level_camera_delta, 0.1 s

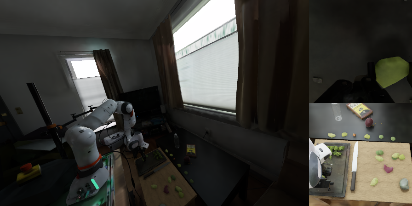R -272 816 817, -1 100 1, -43 -1 90, 36. Camera 885, -4 22 97, 98 18 0

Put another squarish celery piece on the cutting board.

R501501500500500499468
